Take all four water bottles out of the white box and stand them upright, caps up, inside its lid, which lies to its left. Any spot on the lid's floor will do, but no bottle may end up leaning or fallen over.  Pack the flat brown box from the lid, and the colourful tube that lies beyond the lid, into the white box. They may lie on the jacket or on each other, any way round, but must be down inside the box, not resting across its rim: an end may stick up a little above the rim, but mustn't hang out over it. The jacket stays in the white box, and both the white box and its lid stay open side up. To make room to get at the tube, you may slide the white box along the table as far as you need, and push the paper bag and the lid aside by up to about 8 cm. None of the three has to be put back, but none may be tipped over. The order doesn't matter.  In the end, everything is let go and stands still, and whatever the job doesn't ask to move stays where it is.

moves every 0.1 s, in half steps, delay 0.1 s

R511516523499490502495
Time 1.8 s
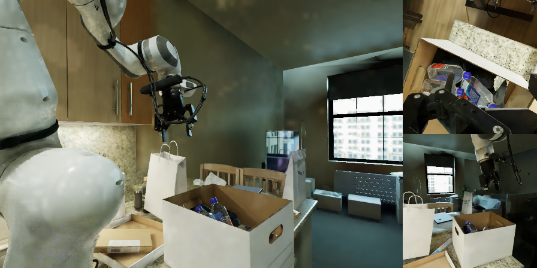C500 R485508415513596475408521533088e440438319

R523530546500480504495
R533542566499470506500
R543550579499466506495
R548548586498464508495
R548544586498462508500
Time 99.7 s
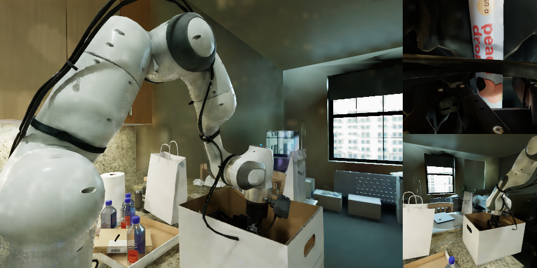C500 R549600424495600507456504410055e488456360

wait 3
R501458503
R501414503
R499374502
R494348495
R491336491497504501500
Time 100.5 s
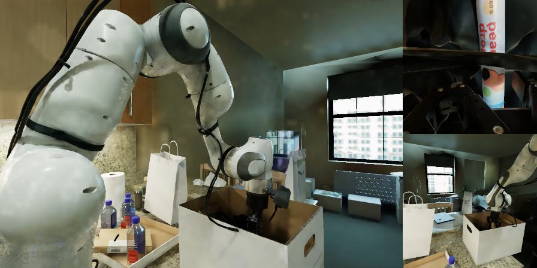C500 R550590426497600508456506410055e484453357

R490336489496508498500
R480340491496516494500
R469346495497520492500
R445380501497520492500
R423414504496520494500
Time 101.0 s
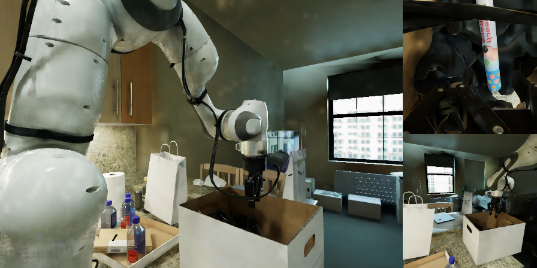C500 R549560427503600509449509414055e471443346

R410444504496520494500
R428470499495514496500
R422484501495512496500
R419492504495512496500
R410496509496514494500
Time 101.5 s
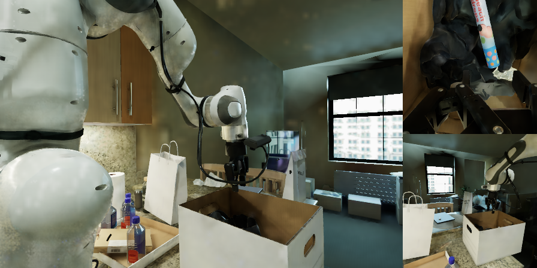C500 R536550430509599508441511420055e461439339

R426496508497510497500
R425494509498510495500
R424494511499512493500
R414494513500512491500
R429496511501510494500
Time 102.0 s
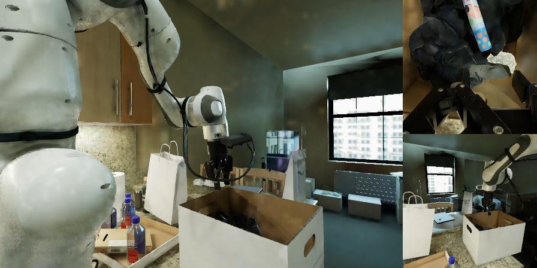C500 R521549433512599505435512425055e455438336

R428494513502510492506
R427494515502512492506
R417496517500512491500
R432496515499510493500
R430496514499510493500
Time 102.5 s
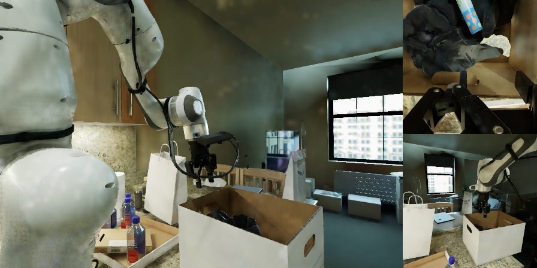C500 R506549437517599504430515430061e450438333

R428496513499512493500
R418494515498512490500
R432494508497510492500
R430494507496510494500
R429492507496512494500
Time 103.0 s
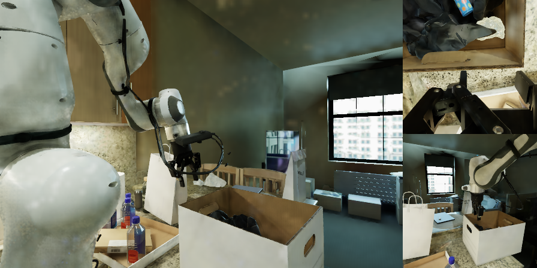C500 R492548441521598505426519435061e447438333

R418492510495514491500
R434492509494512493500
R431490512494512493500
R429488515494512493500
R420488520494514493500
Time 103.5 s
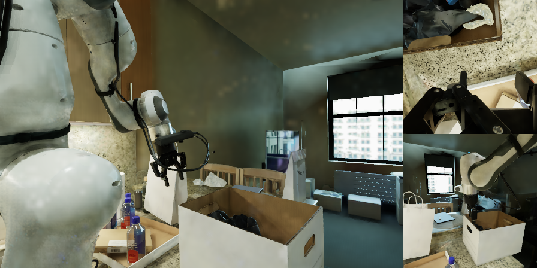C500 R478548443526597503422522441061e444438332

R434492518494510493500
R430498523494512495505
R428506526494512495505
R417510532494514495500
R432510528493512497500
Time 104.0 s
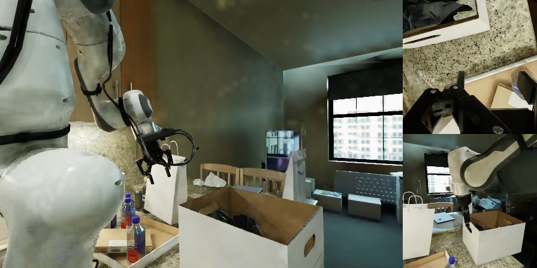C500 R464546446531595501419527447066e442438334

R429516529493512497500
R428522531493512497500
R419528533494514495500
R432524528493512497500
R429530529493512497500
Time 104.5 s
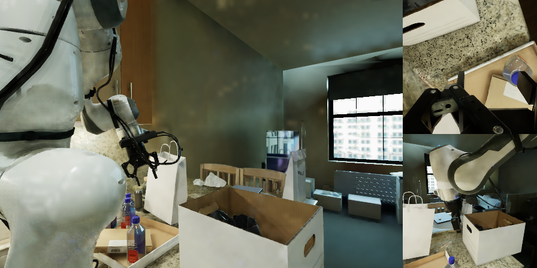C500 R451549449535594499417530453066e444439341

R429536529493512497500
R421544532493514497500
R436538528493510497500
R434540529493512497500
R431542530493512497500
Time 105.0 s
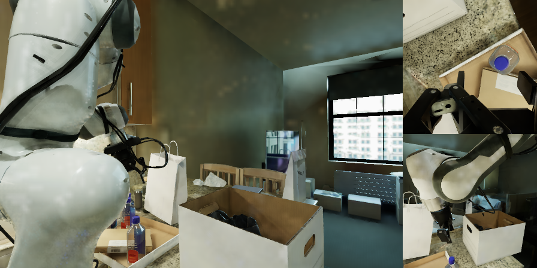C500 R438555453538592496415533459066e447442352

R421548532493514497500
R435540527493512497500
R432542528493512497500
R431544530493512497500
R424548531494514495500
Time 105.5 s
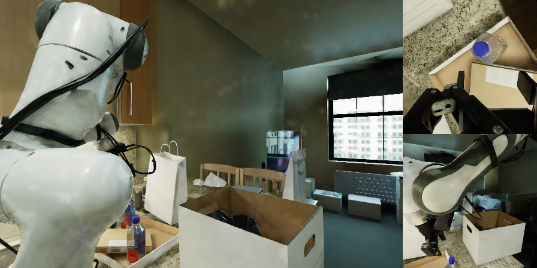C500 R426562456540591494414536464066e447448364

R439542527493512497500
R439546527492512494500
R436548530492514494500
R428550533492516494500
R441542528494512495500
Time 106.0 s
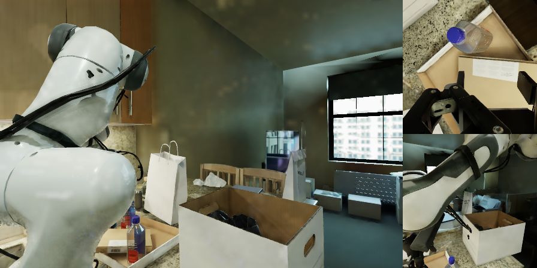C500 R413569459543590491413538470066e444456375

R438548529494512495500
R438550529494512493500
R432554532495514491500
R445546528494512493500
R448556531498510490500
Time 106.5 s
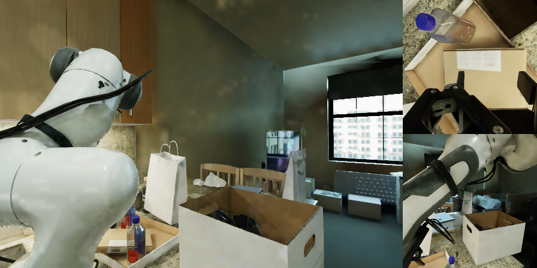C500 R400577463545589489412541476066e437466385

R452564537501508489500
R450572541504508486500
R461562532501506487500
R468568536507504485500
R476574542512502484500
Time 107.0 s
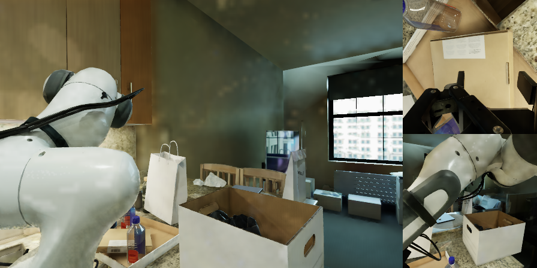C500 R391587468550586492414548480066e428478391

R481578546515500483500
R484570539511500485500
R486566535510500487500
R490560535510498489500
R493554534509498491500
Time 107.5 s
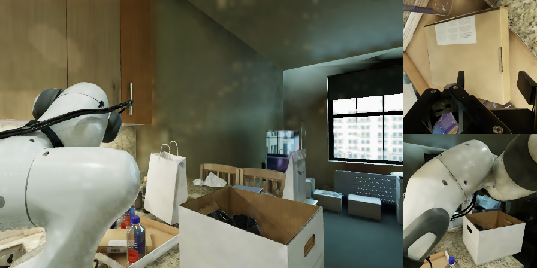C500 R387598474558581502420558484066e420488393

R495550531508498493500
R494546526507500494500
R496540522504500495500
R497538521503500497500
R498536519503500497500
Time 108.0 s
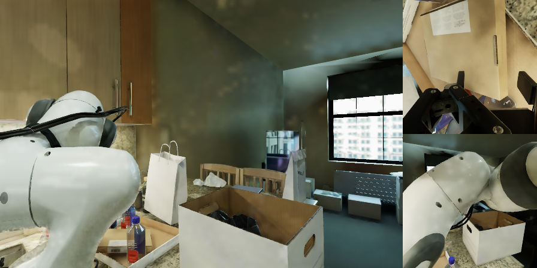C500 R386603478562578508423562487066e416495394

R499536517503500497500
R499536517503500497500
R499532513
R499526511
R501522507
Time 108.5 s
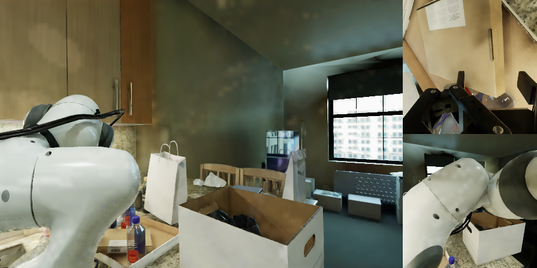C500 R385606479563577511424564488066e414498394

R503518508
R504518506
R504518506
R505518504
R501514503
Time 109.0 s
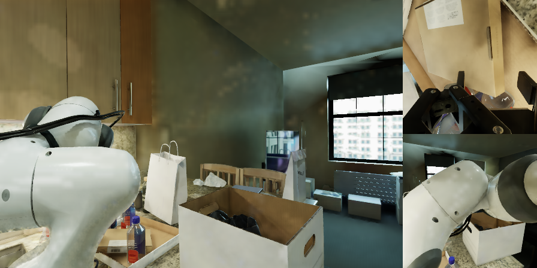C500 R385607480563577511424564489066e413499394

R500508500
hold
R500496500
R500494500
R503494499
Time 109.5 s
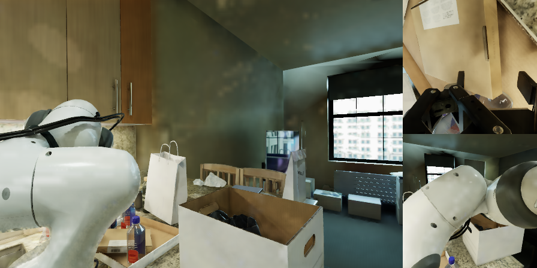C500 R385609481563577510424564489066e413501394

R503496497
R503496495
R503498495
R503498495
R503498495
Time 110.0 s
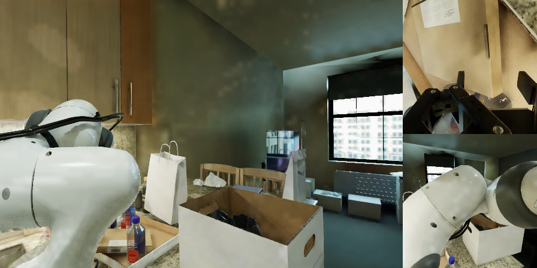C500 R385609481563577510424564488066e413501394

R503498495
R503498495
R503498495
R503498495
R503498495
R502496496
R502496496
R501496498
R501496498
R513510500
R524526500
R532536502
R531544505
R524544509
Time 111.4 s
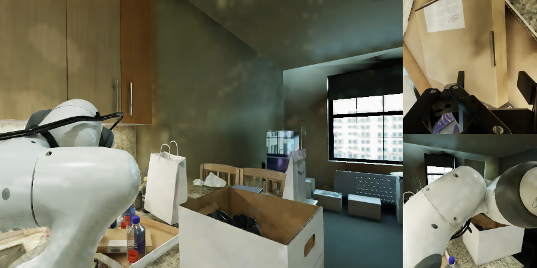C500 R389611480565575509426566488066e414501395

R518542513
R514540513504498506500
R511538514505498504500
R505534513505498504500
R502532514505498504500
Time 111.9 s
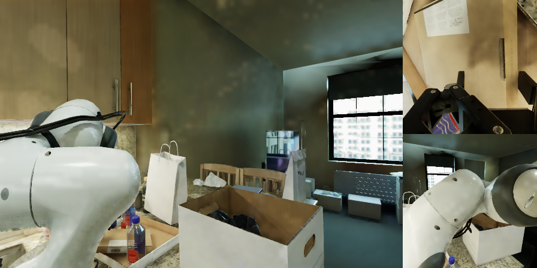C500 R395615480566575508426566487066e415501396

R501530516506498505500
R503530517506498507500
R505532518506498507500
R508532517506498505500
R505530518506498505500
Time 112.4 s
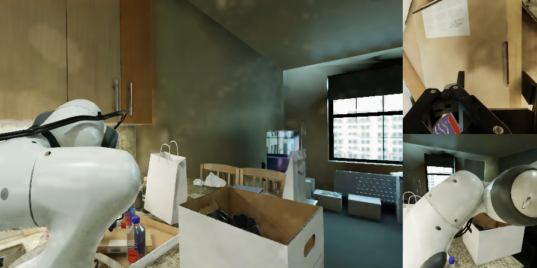C500 R397617480565575508426566487066e416501396

R501526516506498505500
R497522516506498505500
R494520517507498503500
R492518516507498503500
R492518516507498503500
R492518516507498503500
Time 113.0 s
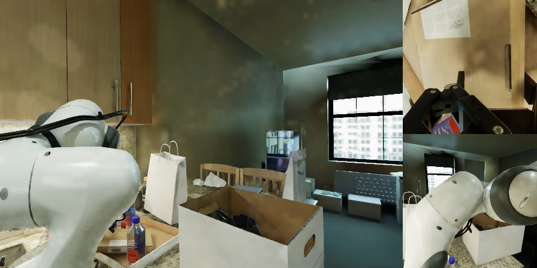C500 R398618480565576507425565487066e417501396

R493518515505500503500
R494516508
R495512506
R493506506
R493502506
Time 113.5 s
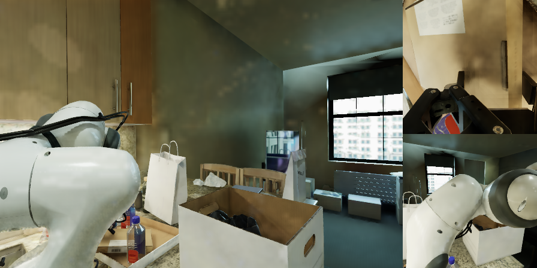C500 R398620481564576510425565488066e417503397

R494498504
hold
hold
R502498496
R504498495
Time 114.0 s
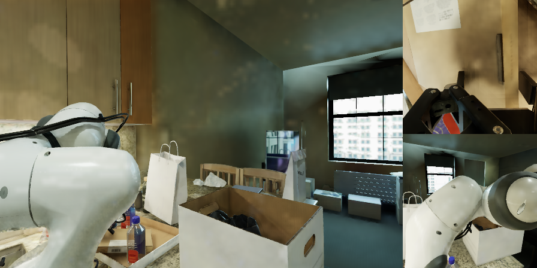C500 R397621482564577510424564489066e417504397

R504498495
R504498495
R503498495
R503498495
R502498496
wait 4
R498498499500498500460
